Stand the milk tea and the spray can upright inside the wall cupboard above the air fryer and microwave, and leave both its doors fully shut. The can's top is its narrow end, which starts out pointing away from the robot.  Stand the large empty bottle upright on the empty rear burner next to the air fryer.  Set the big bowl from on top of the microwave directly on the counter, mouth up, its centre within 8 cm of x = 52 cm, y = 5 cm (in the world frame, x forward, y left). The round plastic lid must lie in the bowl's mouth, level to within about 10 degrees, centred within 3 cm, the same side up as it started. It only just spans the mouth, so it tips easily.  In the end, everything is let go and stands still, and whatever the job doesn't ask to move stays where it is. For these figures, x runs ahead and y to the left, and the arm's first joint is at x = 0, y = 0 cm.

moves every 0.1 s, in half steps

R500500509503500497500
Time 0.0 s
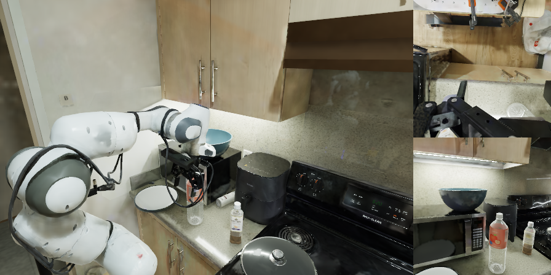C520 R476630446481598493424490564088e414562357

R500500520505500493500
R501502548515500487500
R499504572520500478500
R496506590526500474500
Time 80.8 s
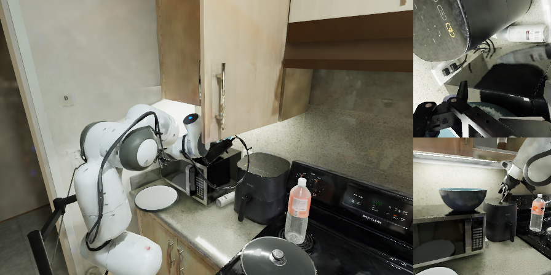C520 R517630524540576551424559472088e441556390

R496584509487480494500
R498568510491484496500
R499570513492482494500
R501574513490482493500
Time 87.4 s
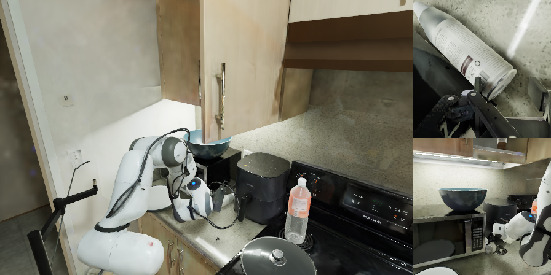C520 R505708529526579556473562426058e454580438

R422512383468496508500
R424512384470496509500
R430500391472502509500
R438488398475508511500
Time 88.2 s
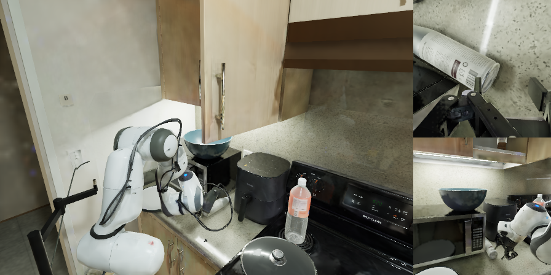C520 R495702514523588542454548425058e449567422

R489440475502550529500
R495444476502552529500
R498448475504552530500
R497450477504552530500
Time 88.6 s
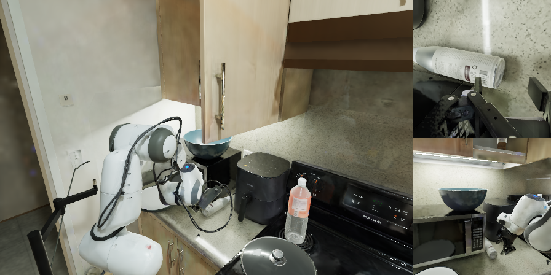C520 R496695514521589540430542442058e449563415

R494452480503550528500
R493454482503550528500
R493458486503550528500
R493462490503552528500
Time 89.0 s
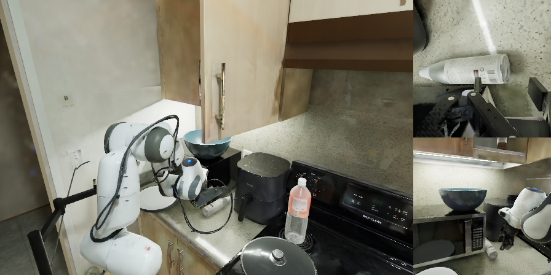C520 R497690513520590538413535464058e448561411

R491468496503552528500
R489474500501552527500
R490480502501552527500
R489486504500554524500
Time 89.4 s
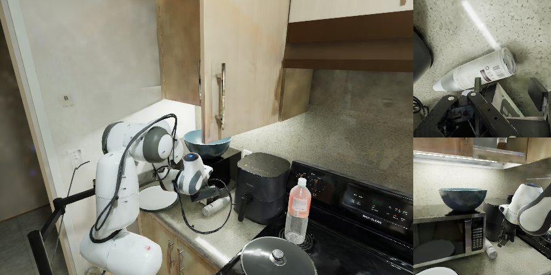C520 R498686514519591536404525489058e447561410

R491492505500554524500
R492498508499554522500
R493506510497554521507
R496514514496554518507
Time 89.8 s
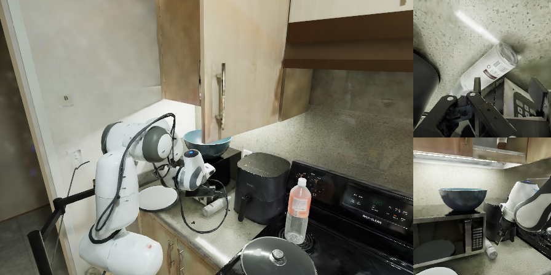C520 R498685516519593533403514518062e446561411

R496522518495554517508
R497526521493554516500
R497526521493552516506
R500524520494548515500
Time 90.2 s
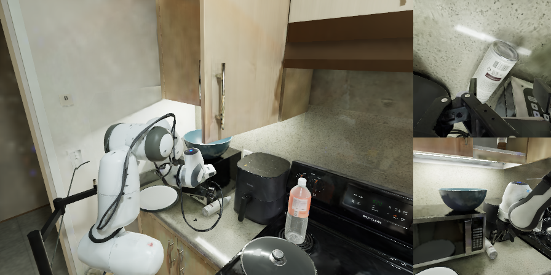C520 R498688519520594527410506544069e447563415

R500520515494538513500
R499520513495534511500
R497518512494534513500
R493518510494532513500
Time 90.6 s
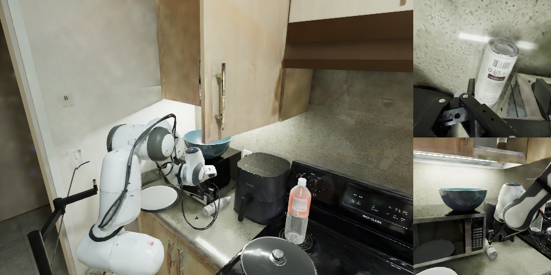C520 R499690522520595523420502560071e447565419

R492516509495528511500
R490514507495524511500
R488512501494516508500
R487508499494510508500
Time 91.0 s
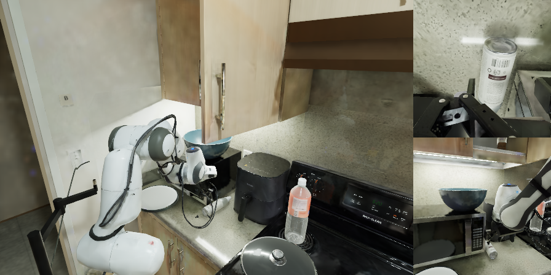C520 R499691523520596521427501568071e447566421

R488506497495504507500
R487506494495502507500
R487506494495502507500
R485506494495502507500
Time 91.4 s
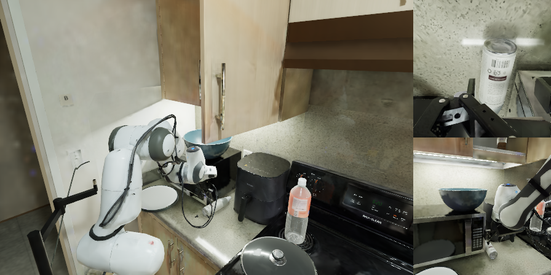C520 R499691523520596520428500570071e447566422

R486504496496500505500
R492502499
R496502498
hold
